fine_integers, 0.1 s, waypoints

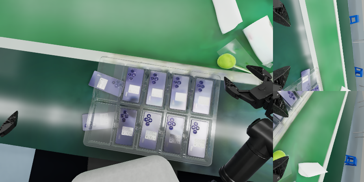R 443 -363 223, 72 42 -55, 49 -87 -2, 92. L 272 450 238, 76 -30 -57, -37 -93 0, 92. Camera 216 -13 1011, 16 1 -99, 6 -100 0
44336,-36333,22283,-24749,-6380,-13325,9240,27165,45026,23764,25927,-5018,13594,9240

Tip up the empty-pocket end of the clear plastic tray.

49322,-21016,20943,-22829,-9204,-12509,9240,27165,45026,23764,25927,-5018,13594,9240
